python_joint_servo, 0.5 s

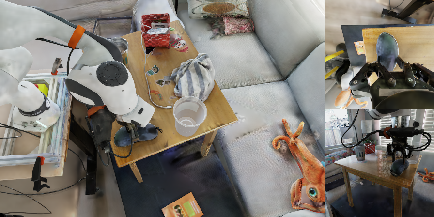R joints -25 -7 -1 -129 0 123 -39, 453 -218 69, 1 -1 -100, -25 97 -1, 56. Camera 539 -530 838, 3 45 -89, 100 -8 0
arm.servo_j([-0.428, -0.129, -0.021, -2.260, -0.008, 2.155, -0.682])
arm.gripper.move(0.056)

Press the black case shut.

arm.servo_j([-0.434, -0.145, -0.027, -2.118, -0.015, 1.985, -0.688])
arm.gripper.move(0.055)
